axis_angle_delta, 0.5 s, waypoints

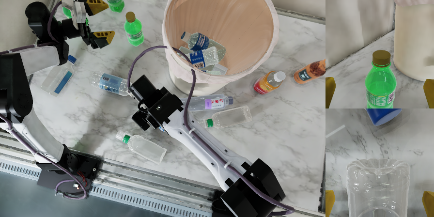R 250 72 47, 14 22 -97, 87 -50 1, 92. L 472 263 161, 48 -88 0, -88 -48 0, 90. Camera 143 8 759, 16 4 -99, 24 -97 0

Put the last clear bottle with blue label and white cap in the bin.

right position: -0.2 -0.2 -2.9; rotation: -0.87 0.50 0.00 2.0; gripper: 7.1
left position: 0.0 0.0 0.0; gripper: 9.0
